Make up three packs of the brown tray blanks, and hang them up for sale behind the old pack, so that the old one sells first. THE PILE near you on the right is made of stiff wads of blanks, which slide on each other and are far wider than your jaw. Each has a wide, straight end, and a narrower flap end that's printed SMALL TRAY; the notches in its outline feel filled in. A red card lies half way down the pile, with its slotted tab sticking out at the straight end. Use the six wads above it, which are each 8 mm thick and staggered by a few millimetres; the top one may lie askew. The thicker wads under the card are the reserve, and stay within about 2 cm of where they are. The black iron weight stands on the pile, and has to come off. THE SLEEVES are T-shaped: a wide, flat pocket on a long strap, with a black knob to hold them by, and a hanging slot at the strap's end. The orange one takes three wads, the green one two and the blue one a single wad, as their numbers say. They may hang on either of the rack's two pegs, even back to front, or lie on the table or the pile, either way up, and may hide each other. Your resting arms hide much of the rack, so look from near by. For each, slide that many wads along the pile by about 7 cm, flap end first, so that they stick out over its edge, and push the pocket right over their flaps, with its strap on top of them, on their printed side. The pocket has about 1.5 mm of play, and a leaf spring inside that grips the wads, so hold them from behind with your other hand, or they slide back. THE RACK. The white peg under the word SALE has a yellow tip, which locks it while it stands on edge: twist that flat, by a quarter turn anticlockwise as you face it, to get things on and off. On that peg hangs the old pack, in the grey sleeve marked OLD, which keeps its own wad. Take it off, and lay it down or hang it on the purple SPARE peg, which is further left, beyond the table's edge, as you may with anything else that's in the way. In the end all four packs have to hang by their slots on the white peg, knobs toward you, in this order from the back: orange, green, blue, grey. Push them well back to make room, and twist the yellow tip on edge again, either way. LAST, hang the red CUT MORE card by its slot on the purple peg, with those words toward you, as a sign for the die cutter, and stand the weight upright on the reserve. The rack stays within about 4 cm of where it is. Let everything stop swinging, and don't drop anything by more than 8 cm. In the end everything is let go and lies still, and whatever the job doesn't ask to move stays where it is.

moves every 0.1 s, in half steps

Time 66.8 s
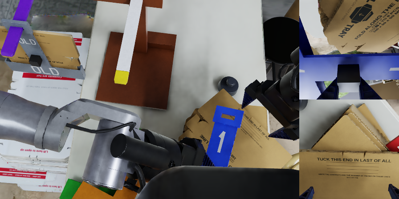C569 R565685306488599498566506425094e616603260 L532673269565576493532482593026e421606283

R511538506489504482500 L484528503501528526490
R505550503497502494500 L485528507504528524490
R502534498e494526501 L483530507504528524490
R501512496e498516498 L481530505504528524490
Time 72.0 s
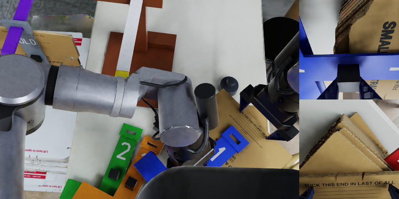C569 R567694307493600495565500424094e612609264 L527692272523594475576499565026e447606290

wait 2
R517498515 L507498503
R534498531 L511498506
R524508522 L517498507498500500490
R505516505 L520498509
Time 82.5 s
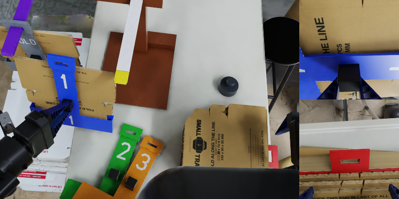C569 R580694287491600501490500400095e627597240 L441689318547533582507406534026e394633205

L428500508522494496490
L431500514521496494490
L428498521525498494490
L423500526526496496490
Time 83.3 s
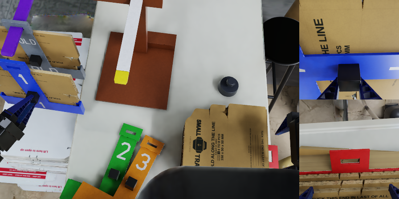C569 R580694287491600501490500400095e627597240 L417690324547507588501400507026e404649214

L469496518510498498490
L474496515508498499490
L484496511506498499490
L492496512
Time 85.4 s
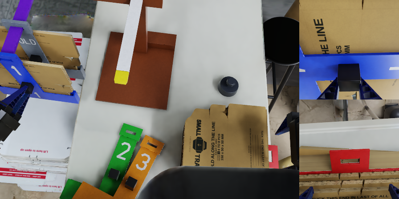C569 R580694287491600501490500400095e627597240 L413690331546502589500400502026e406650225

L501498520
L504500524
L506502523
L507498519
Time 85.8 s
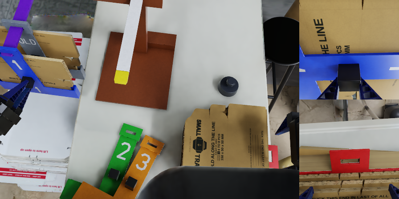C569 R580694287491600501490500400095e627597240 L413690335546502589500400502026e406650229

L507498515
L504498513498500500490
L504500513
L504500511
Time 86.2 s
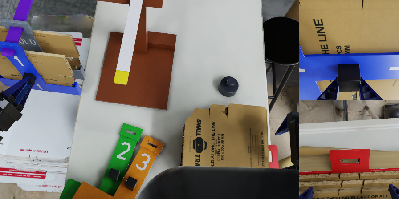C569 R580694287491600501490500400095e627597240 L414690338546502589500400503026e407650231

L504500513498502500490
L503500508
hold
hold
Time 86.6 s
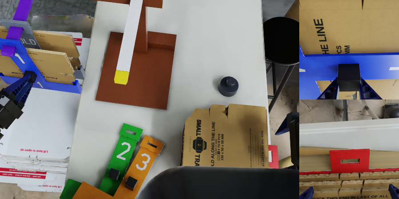C569 R580694287491600501490500400095e627597240 L414690339547503588500400503026e407650233

hold
hold
L502500500500500500525
L502500500500500500525
L500502500498500500518
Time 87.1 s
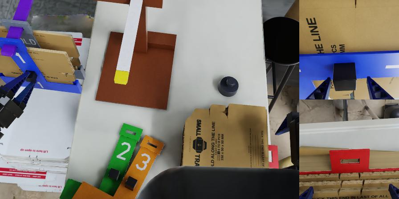C569 R580694287491600501490500400095e627597240 L415689340547503588500400503047e407650233

L498506498
L500506498
L500506498
hold
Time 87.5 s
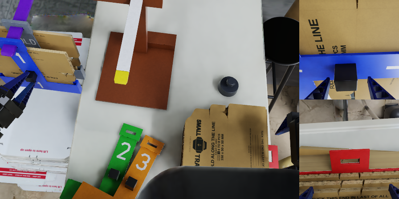C569 R580694287491600501490500400095e627597240 L414690340547503588500400504049e406650231

L492502475
L481502450
L505510446487496506500
L539516455478496512500
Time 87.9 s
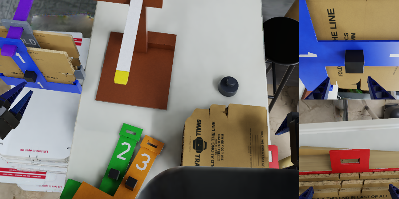C569 R580694287491600501490500400095e627597240 L414693331544511589503401511049e404648221

L554508462482502511500
L555512466482500511500
L559516465476498512500
L555514468479500508500
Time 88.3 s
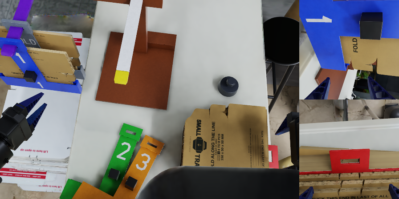C569 R580694287491600501490500400095e627597240 L424696325541529586511404527049e398641208

L555512468479500510500
L559518463474498513500
L555510468481502507500
L555512468479502508500
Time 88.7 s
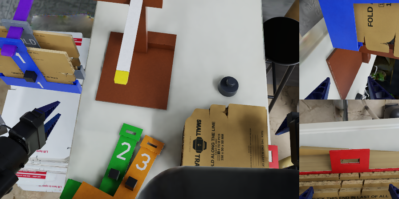C569 R580694287491600501490500400095e627597240 L434699318537546581517411542049e391630209

L555516464471498511500
L550506473481502507500
L551506469479504508500
L555510464470500511500
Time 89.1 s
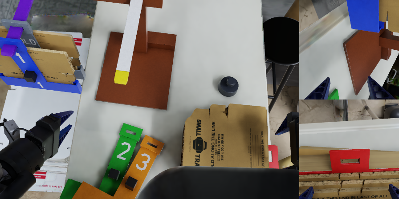C569 R580694287491600501490500400095e627597240 L443703312532563571522422559049e384617222

L543500476481502507500
L542500474481504507500e501482542
L546506463470500511500e506486556
L562494461467504510500
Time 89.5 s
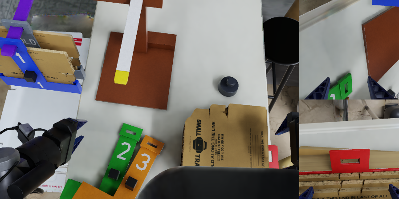C569 R580694287491600501490500400095e627597240 L452704304527578556528438573049e385612236

L558492459467504510500
L552492460470504511500
L554492460469506509500
L550492461467504510500
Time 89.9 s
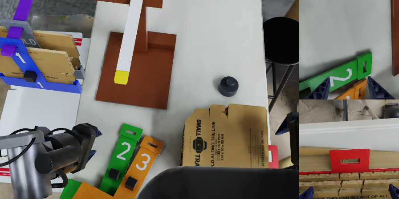C569 R580694287491600501490500400095e627597240 L462704294521592534533461586049e389613248

L546490462467504510500
L546490462467506510500
L542492462468506512500
L542494462468504512500
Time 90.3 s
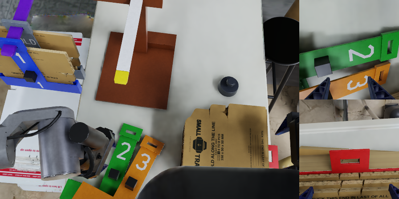C569 R580694287491600501490500400095e627597240 L471702284514599508538487592049e398618261

L542498462468504512500e558536551
L539500465471504511500e558536543
L534498472477504508500
L525498479481502505500
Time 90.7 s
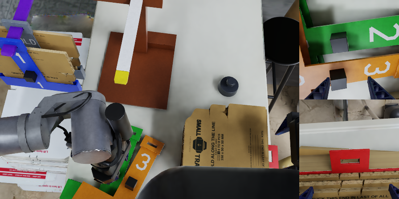C569 R580694287491600501490500400095e627597240 L479702276507599487541509591049e409624270

L512500490489500504500
L510500490490500504500
L514500485489502504500
L514502487490502504500
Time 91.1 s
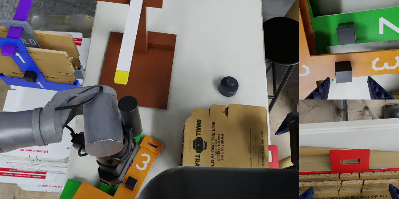C569 R580694287491600501490500400095e627597240 L481702274504598479541517589049e414626273

L510502490492502503500
L508500490492500503500
L509500492492500503500
L509500492492500503500
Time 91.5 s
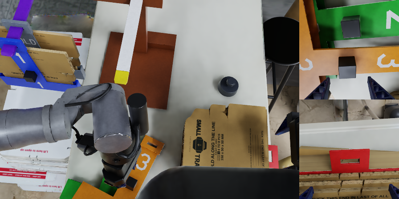C569 R580694287491600501490500400095e627597240 L483703271502596474541523588049e417627274

L509500492494502503500
L505500495
hold
hold
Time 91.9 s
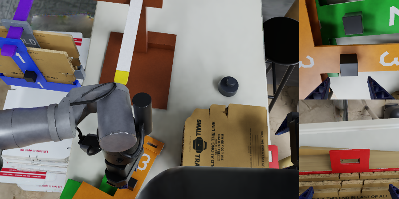C569 R580694287491600501490500400095e627597240 L484703270501596472542525587049e419628275

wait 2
L501514496498500498500
L501524494
L501528492
L501522492498500498500
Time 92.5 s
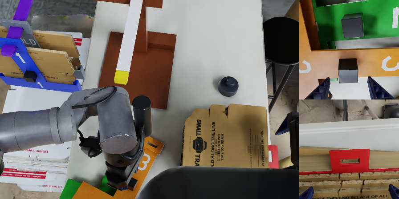C569 R580694287491600501490500400095e627597240 L484707269501596471542526587049e419629274

L501518492
L501514496
L503514495
L501514496498500498500
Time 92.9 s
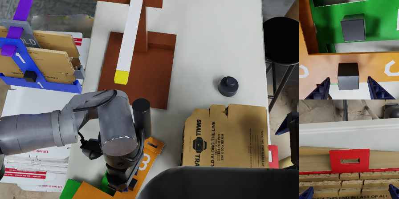C569 R580694287491600501490500400095e627597240 L484710269502595470542526587049e419631273

L501514496
L501512496
L502506498
hold
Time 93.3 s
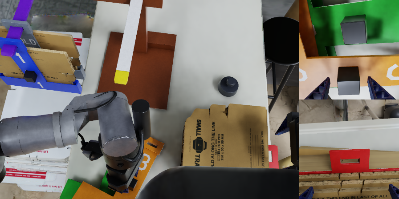C569 R580694287491600501490500400095e627597240 L484711268502595469542527587049e420632273

hold
hold
R494506501 L502502500500500500460
R486512500500498500500 L502502500500500500460
R488522500 L500476500500500500473
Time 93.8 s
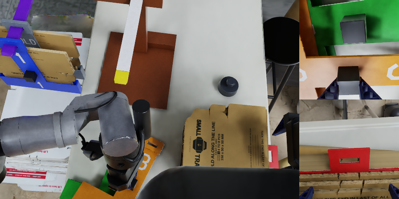C569 R579696287491600500491500400095e627599241 L484711268502595469542527587026e419631273

R492526501 L498452500500502500484
R498526500 L492434514505512495484
R500524500 L485430519510522490484
R500518500 L487442519511520492490
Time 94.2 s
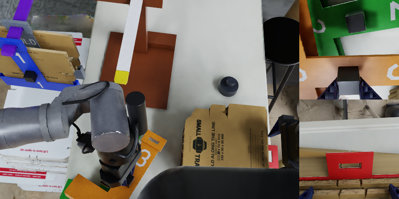C569 R578700288491600500491500400095e626602242 L482700269503596471550523583026e416626274

R500510500 L495442517511524492490
L499436520513532492490
L512440522513534492490
L524448520511534492490
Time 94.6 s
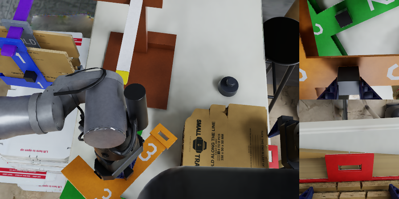C569 R578702287491600500491500400095e626603242 L483688273503598478567514573026e416619277

L538462518511536492490
L544472519511536494490e542470531
L548484520507536495490e550472532
L552490521507536495490
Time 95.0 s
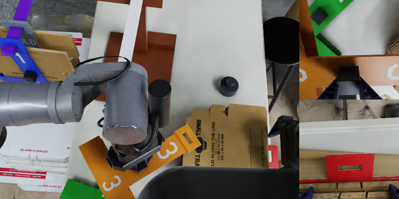C569 R578702288491600500491500400095e626603242 L493682277503599484587505549026e426614283

L557498525505534493490
L556504529505536495490
L556510533503534495490
L559512534503534495490e566488517
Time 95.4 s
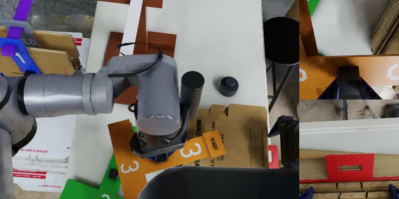C569 R578702288491600500491500400095e626603242 L505684282504599485597499524026e438614287

L559512538503532495490e568486515
L559512538504532497490
L541508527502520498490
L534506522500514498490
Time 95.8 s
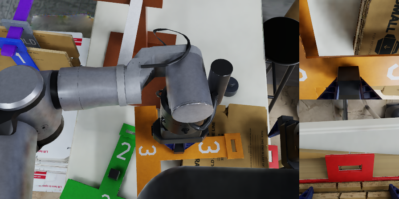C569 R578702288491600500491500400095e626603242 L516686289504599486600497504026e450613288

L534508522500516500490
L534508520502516500490
L525506518502512500490
L520504513500508500490
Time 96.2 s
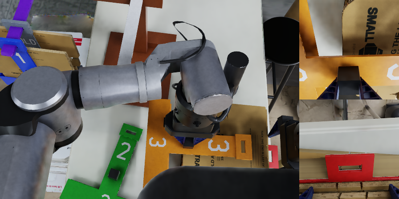C569 R578702288491600500491500400095e626603242 L522688292503599486600496493026e458613288

L516508507
L509510505e516490499
L507510503500502502490e514488500
L505510503
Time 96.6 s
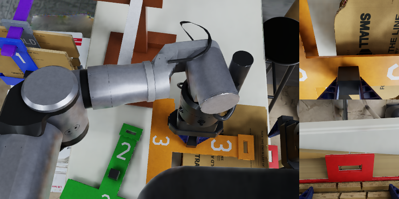C569 R578702288491600500491500400095e626603242 L524690293502599485600497492026e461612288

L508510501
L506510501502500502490
L504508501
L504504499
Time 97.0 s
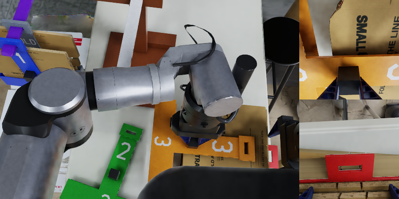C569 R578702288491600500491500400095e626603242 L525692293501599486600497492026e463613287

hold
hold
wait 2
R496500501 L502504502
R490500500 L502508502
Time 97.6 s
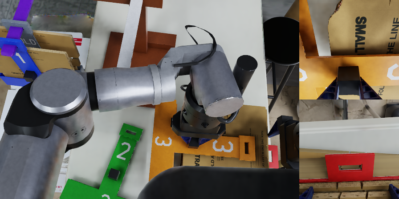C569 R577702288491600500491500400095e626603243 L525693293501599487600498492026e464613287

R488498500 L502510502
R486498502 L502510500
R474498504 L502506500
R460498505
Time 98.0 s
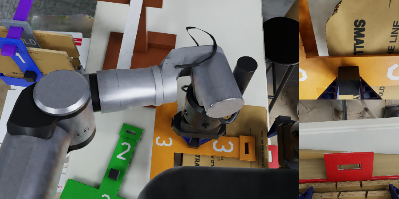C569 R576702288494600500490499400095e625605244 L526694293501599487600498492026e464614287

R446496505503498506500
R448496503
R434496505501498508500
R432496504501496508500 Le504490501
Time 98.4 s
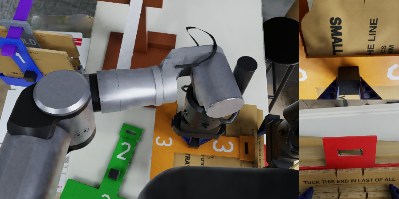C569 R569702289494600501490500401095e623608247 L526694293501599486600498492026e465614287

R452494502501496508500 L502500500e506488501
R462494501499498508500 L504498501
R456494502500498510500 L506498499
R464494500501498508500 L510498496
